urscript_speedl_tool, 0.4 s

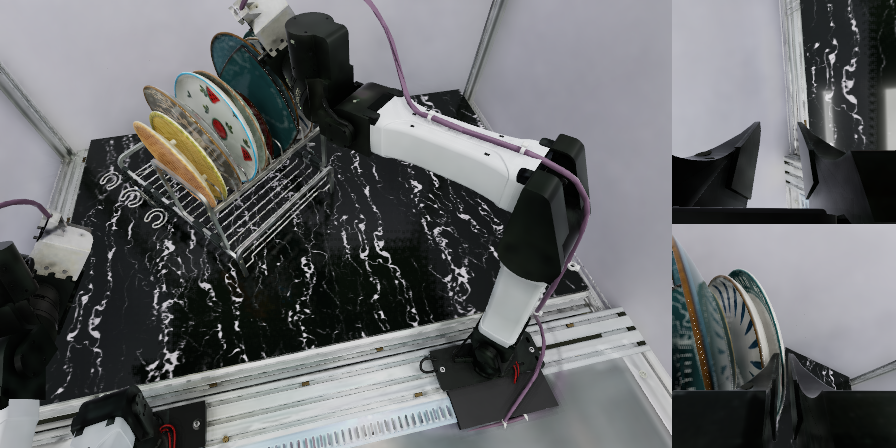R -68 349 586, -35 5 94, 81 -49 33, 5. L -463 516 216, -57 54 62, 73 67 8, 36. Camera 716, 0 82 57, 100 0 0

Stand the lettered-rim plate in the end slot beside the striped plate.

speedl(in_tool([-0.008, 0.009, 0.006, 0.04, -0.05, 0.09]), a=5) # right
rq_move(255) # right
speedl(in_tool([0.000, 0.000, 0.000, 0.00, 0.00, 0.00]), a=5) # left
rq_move(151) # left
